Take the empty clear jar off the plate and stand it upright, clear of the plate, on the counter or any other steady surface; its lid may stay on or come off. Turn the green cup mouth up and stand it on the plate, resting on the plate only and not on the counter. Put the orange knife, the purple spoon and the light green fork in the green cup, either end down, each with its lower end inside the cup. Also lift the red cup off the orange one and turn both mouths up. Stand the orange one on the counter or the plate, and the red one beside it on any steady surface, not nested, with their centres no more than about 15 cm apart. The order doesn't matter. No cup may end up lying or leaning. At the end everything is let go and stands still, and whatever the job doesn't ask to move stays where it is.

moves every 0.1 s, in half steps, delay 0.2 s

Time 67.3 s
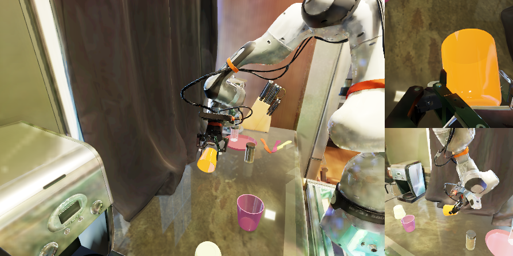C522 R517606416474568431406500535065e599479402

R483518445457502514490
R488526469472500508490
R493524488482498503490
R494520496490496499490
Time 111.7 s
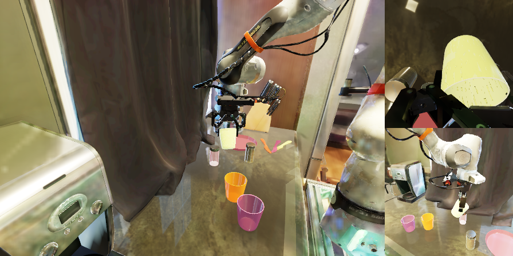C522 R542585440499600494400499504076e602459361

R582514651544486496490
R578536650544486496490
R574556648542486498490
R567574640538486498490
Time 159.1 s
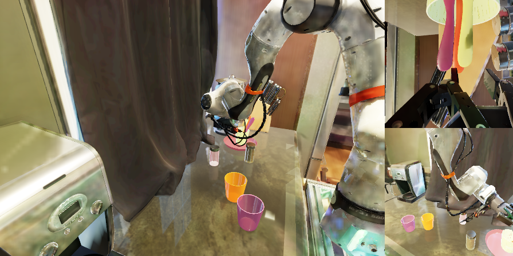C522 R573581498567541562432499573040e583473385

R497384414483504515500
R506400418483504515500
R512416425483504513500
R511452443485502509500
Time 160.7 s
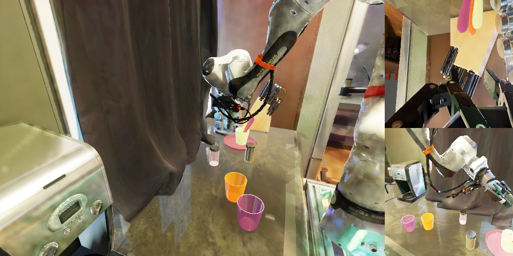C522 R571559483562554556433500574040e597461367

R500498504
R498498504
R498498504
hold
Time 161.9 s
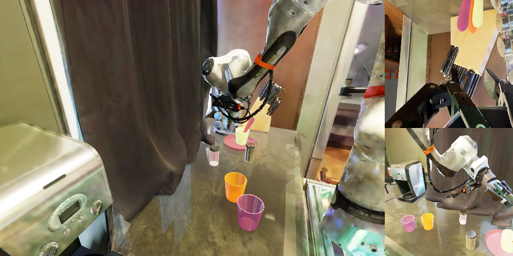C522 R571559483563554556433500575040e596461368

hold
hold
hold
hold
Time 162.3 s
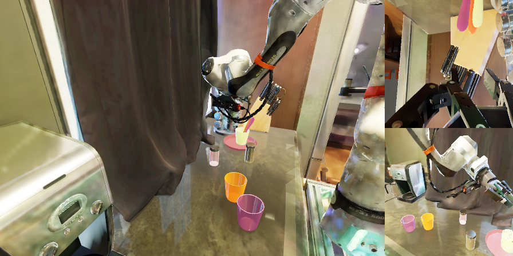C522 R571559483563554556433500575040e596461368

hold
hold
hold
hold
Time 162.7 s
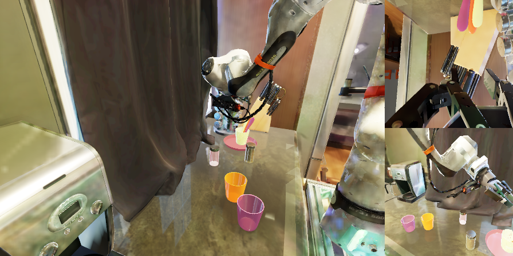C522 R571559483563554556433500575040e596461368

done
